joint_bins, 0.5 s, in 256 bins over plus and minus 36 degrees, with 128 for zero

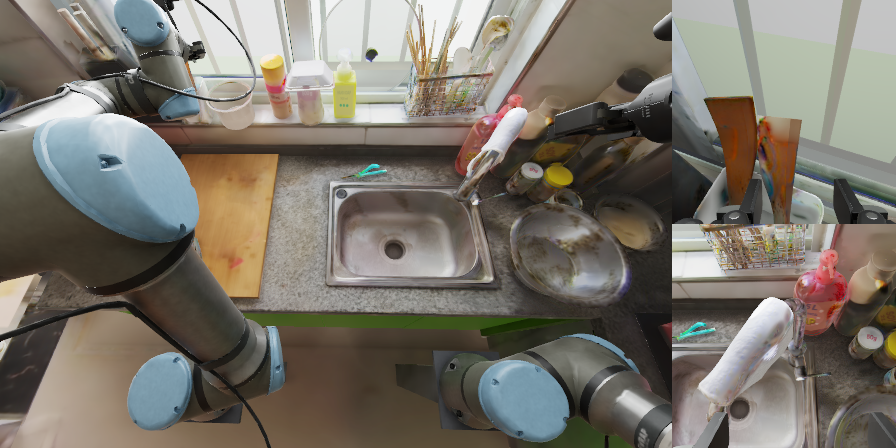R joints -73 -54 -110 -77 83 15, 376 -369 609, 52 1 -85, 0 -100 -1, 88. L joints -73 -110 -94 -19 95 -2, 768 432 475, 70 29 -66, 36 -93 -3, 50. Camera 51 -1 941, 44 2 -90, 2 -100 -2

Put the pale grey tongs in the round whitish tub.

128 128 128 128 128 128 255 127 139 124 122 129 128 145
